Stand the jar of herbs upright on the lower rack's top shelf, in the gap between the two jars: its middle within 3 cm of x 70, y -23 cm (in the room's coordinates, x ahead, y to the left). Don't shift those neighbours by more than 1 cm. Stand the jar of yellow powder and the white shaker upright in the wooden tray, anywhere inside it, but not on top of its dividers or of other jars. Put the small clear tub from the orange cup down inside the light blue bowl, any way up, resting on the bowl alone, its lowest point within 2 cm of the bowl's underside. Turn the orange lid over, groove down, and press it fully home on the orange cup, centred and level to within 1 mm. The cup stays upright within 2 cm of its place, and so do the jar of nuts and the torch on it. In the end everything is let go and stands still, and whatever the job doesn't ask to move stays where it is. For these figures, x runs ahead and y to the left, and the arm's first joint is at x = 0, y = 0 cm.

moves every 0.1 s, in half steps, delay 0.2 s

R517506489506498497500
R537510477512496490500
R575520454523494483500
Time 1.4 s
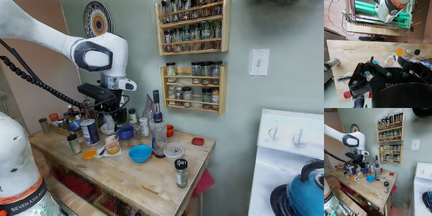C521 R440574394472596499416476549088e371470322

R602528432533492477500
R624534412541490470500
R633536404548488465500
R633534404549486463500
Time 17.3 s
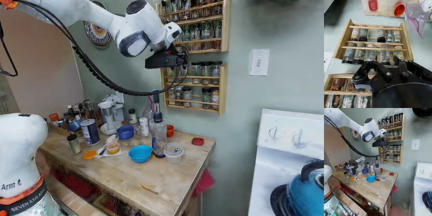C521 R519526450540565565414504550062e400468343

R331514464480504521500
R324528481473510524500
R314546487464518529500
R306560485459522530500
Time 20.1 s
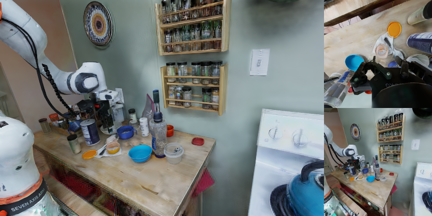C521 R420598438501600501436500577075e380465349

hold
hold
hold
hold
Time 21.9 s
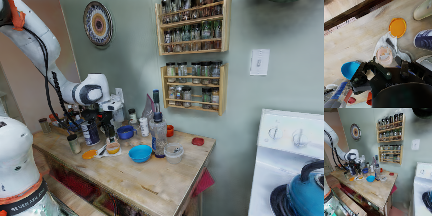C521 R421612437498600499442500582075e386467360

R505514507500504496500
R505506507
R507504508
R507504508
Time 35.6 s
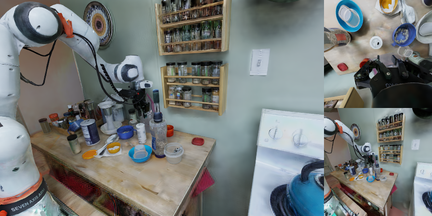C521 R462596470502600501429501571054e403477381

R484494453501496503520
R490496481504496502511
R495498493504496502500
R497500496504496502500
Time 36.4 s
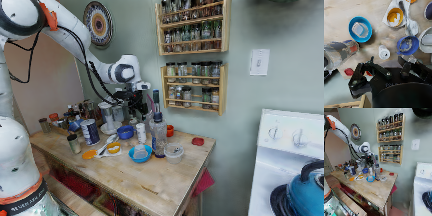C521 R460595458501600499429501570088e399472373

hold
hold
hold
hold
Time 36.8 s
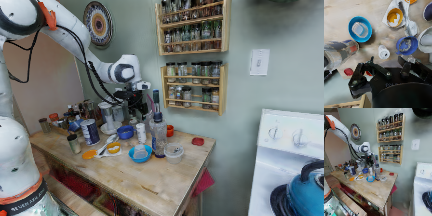C521 R460594458500600500428500570088e399472372

hold
R499516502
R500530500
R499546502
R501558503
R503564506
R505566507
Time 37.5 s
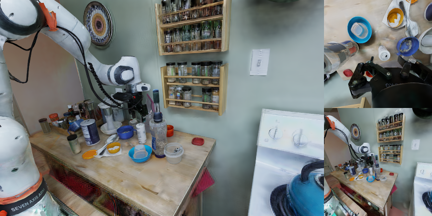C521 R459596457500600501428500570088e399472372

R504562509497500501482
R504558509497500501482
R504542509499500502484
R504528509500500500494
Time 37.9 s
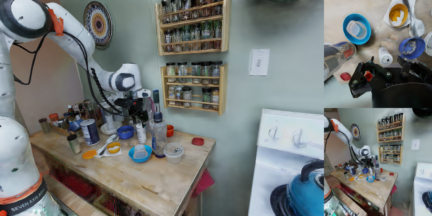C521 R459604457500600500428500570086e401474376

R504516509
R504510509
R505510507
R503510506
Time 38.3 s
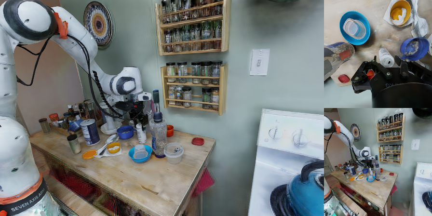C521 R459609457500600500429500570070e403475378

R503510506498498499460
R503508506498498499460
R503504506498498499460
R503502506500500500460
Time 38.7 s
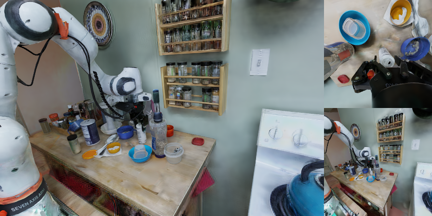C521 R459610457500600500429500570062e403475378

R502500505500500500460
R501500503500500500460
R501500503498500499460
hold
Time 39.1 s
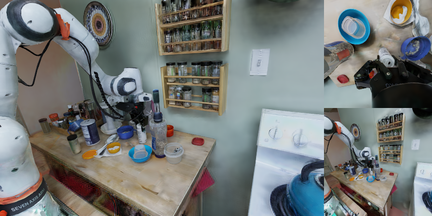C521 R460610457500600500428500570050e404476379

hold
R497474496
R497450494
R492412489
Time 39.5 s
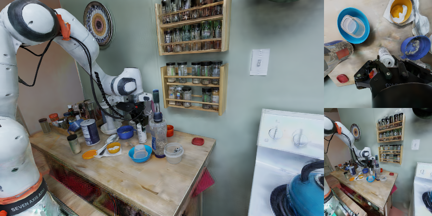C521 R460610458500600501428500570050e403476379

R487378482
R462358477497498501490
R441352475497496501490
R390366477497490501490
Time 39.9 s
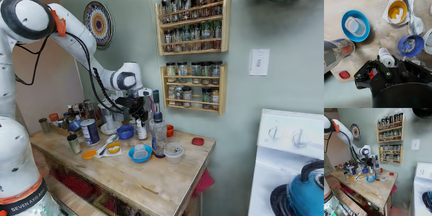C521 R460601459500600501428500569050e401474376

R348380482497486501490
R313398481498484499490
R296408479498484499490
R291416479498486499490
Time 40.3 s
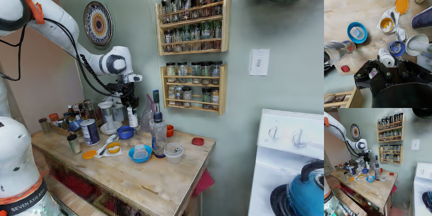C521 R449584461500600500424500565050e393469367

R295420481500488500490
R301434495499490502490
R306446511499494502490
R311466535
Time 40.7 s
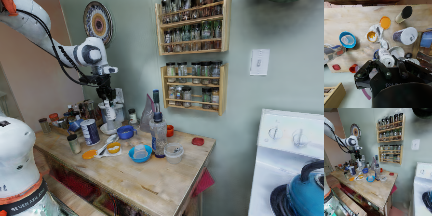C521 R414570464500600500416500555050e381466356

R316478556
R322492575
R326504588495506502490
R331522595495506502490
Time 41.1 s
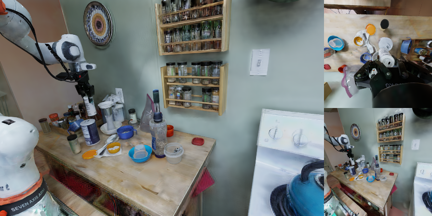C521 R384565471501600502414500551050e377466355

R337536601493504501490
R347544599494504499490
R357546598494506499490
R378540584496506500490
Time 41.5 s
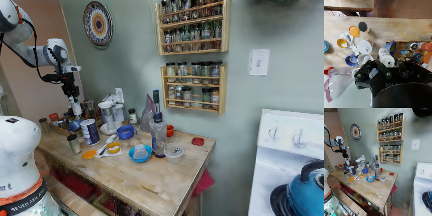C521 R356568484499600502414498551050e378469369

R393530572496506498490
R405520563495506497490
R409514556496506495490
R421518546496506495490
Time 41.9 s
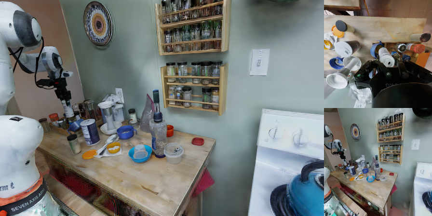C521 R336576495499600502414498551050e377476386

R432526538497506496490
R461538527497504496490
R484548517497504496490
R499552511497504496490
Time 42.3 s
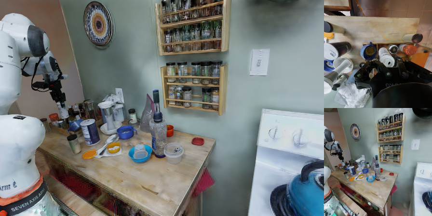C521 R323580502498600501414498552050e374483396

R504554509
R504554509502504496490
R505554507504504497490
R506536506504504497490
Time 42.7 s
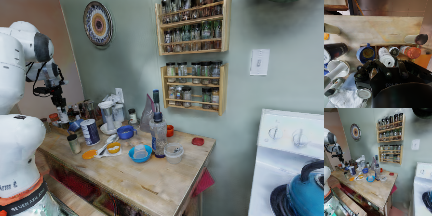C521 R321589503498600498414500552050e373487401

R508516502505504496490
R509500500503504495490
R507492499503504495490
R507490499505504496490
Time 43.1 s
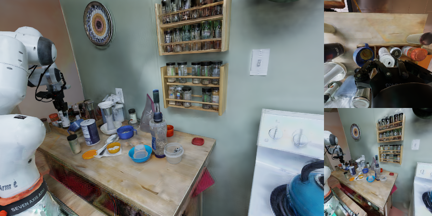C521 R321596504498600498414499552050e373490404

R509490500505504496490
R510490498503504495490
R509492496
R506492494
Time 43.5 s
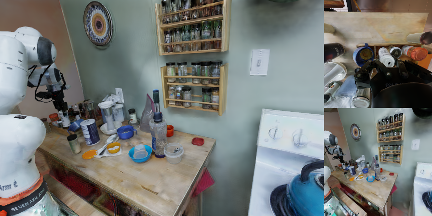C521 R321596504499600499415499553050e373490404

R504496493
R504498493
R504502493
R503502495
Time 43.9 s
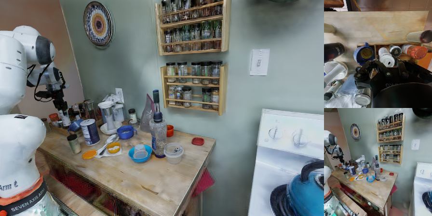C521 R321594504500600500416500554050e373489403

R502502496
hold
hold
hold
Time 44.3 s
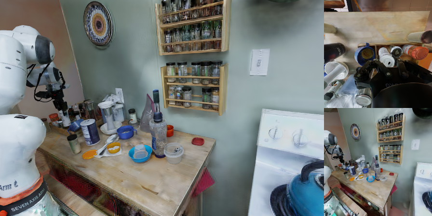C521 R322595503500600500416500554050e373489403

R499504497
R497508494
R497514494
R497520496
R496522500
R496524503
R494532506
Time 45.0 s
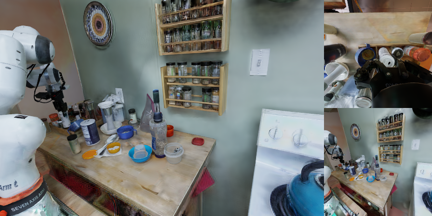C521 R322596502501600499415502553050e373489403

R493540510
R492550511
R489556512
R489552512
